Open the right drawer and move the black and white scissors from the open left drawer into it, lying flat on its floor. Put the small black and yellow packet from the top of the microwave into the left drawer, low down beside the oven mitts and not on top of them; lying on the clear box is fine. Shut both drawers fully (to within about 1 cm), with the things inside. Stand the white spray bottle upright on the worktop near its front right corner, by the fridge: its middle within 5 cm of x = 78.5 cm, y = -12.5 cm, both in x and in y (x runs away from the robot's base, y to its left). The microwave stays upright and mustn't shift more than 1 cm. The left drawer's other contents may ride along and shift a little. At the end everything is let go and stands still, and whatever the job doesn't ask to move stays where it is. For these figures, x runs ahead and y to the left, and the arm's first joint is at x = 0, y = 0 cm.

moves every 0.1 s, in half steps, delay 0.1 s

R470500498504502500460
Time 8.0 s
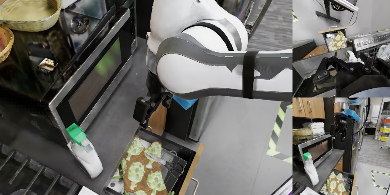C555 R503658344490598481438479425089e606566289

R439502497510504501460
R437502497510504501460
R421502497514506498462
R412502502516508498471
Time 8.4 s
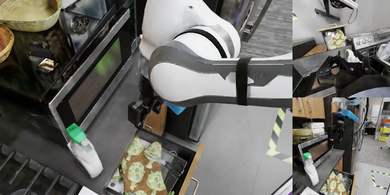C555 R497659342489598484438481424064e604566290

R402500506516508500480
R394500505516508500489
R390500505518508500500
R390502505518508500500
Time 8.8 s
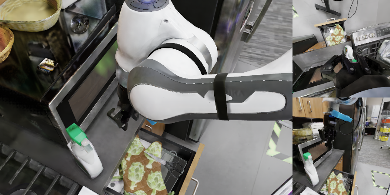C555 R485659341488599492436486425039e597567293

R388502503516510500500
R388502503516510500500
R394500506516510500500
R416498508512508501500
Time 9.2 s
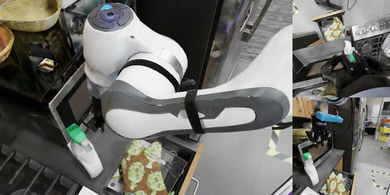C555 R471660340488599501433493426039e589568298

R426498507510506501500
R434498508508506501500
R440496507508506501500
R444496505508506501500
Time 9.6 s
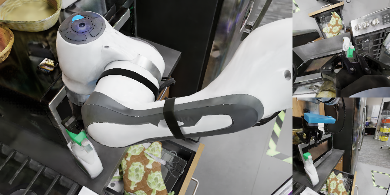C555 R461660340488599506432496427039e582570301

R452496504506504501500
R458496505506504501500
R464496504506504499500
R466496506506504499500
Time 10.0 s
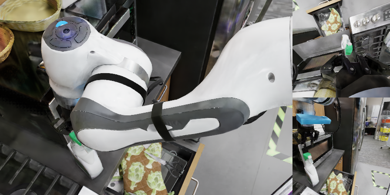C555 R456660340488599509431498428039e578572303

R468496504506504499500
R470496504504504500500
R478496503
R484494502
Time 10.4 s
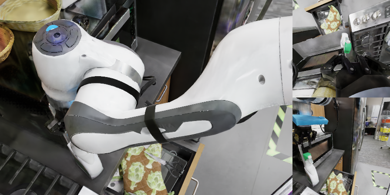C555 R453661340487599511431499428039e576573304

R490494503
R492494503
R494494503
R494494503
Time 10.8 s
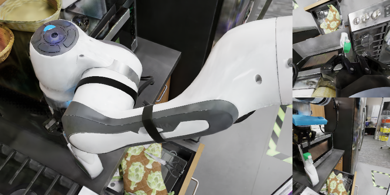C555 R452660341487599511430499428039e575573304

R496496502
hold
hold
hold
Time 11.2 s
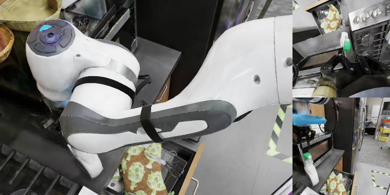C555 R451660341488599512430500429039e574573305

hold
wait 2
R498520500
R495542505500502500500
R493558505
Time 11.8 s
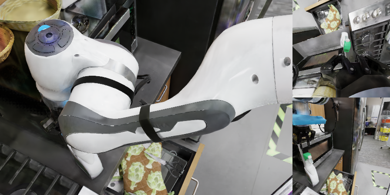C555 R451661341488599512429500429039e574574305

R491564507
R489558507
R493540505
R495530505503502506500
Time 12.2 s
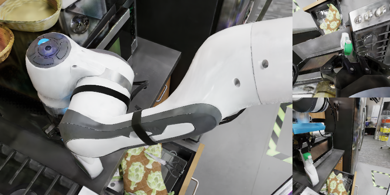C555 R450669342490599511429501430039e571576307

R496524504503502506500
R496524504
R498524504
R497524506
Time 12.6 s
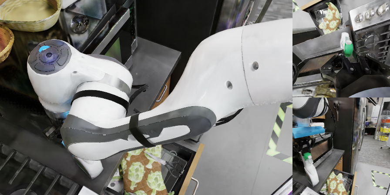C555 R449672342490599512428501430039e569576308

R497524506
R499524506
R499518506
R501512506
